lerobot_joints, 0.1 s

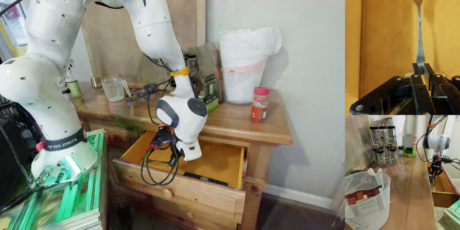R joints -5 36 -6 -139 49 149 -17, 356 -37 -164, -18 38 -91, 66 73 17, 11. Camera 214 -590 360, 25 86 -45, 94 -33 -10
{"j1.pos": -4.7, "j2.pos": 35.7, "j3.pos": -6.1, "j4.pos": -138.5, "j5.pos": 48.8, "j6.pos": 148.7, "j7.pos": -17.2, "grip.pos": 13}

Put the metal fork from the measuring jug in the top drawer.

{"j1.pos": -6.2, "j2.pos": 41.5, "j3.pos": -4.4, "j4.pos": -134.9, "j5.pos": 51.2, "j6.pos": 151.5, "j7.pos": -19.7, "grip.pos": 0}
